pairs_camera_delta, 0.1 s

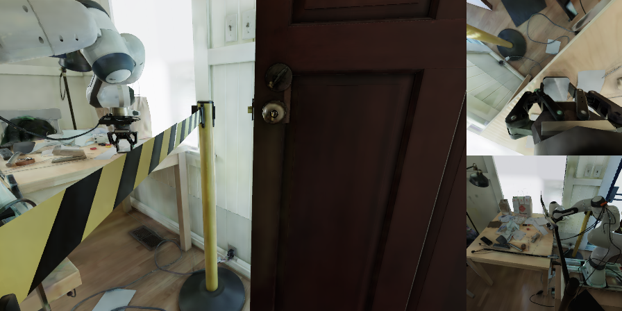R -540 -23 1134, -1 96 27, -99 2 -11, 63. Camera 325, -1 -96 -28

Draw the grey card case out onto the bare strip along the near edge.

position x=+3 y=-9 z=+1 rotation rx=+0.5 ry=+0.8 rz=-0.6 grip=-40
